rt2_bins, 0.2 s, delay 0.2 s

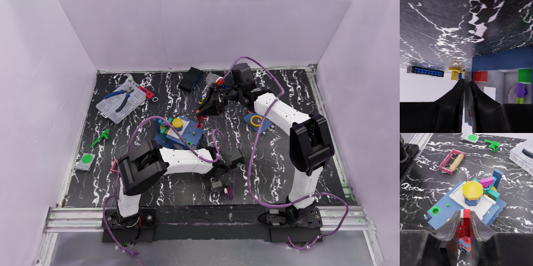R 336 40 228, -22 96 -16, 98 22 -1, 11. L 249 -4 61, 52 4 -85, -22 97 -9, 5. Camera -178 29 962, 50 1 -87, -1 -100 -1

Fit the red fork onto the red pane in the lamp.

0 128 128 128 128 128 128 255 128 128 128 127 127 128 255
